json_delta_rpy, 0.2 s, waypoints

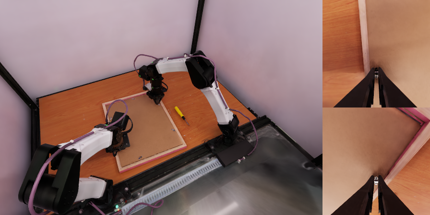R 376 -101 31, -4 0 -100, 34 -94 -2, 7. L 199 183 40, 36 -3 -93, -13 -99 -2, 7. Camera -250 178 782, 59 -29 -76, -44 -90 0

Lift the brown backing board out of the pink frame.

{"right": {"position": {"x": 6.7, "y": 0.5, "z": 37.7}, "rotation": {"roll": 0.0, "pitch": -2.0, "yaw": 0.4}, "grip": 0.00}, "left": {"position": {"x": 5.0, "y": 0.1, "z": 29.7}, "rotation": {"roll": -0.4, "pitch": -1.0, "yaw": 1.6}, "grip": 0.00}}
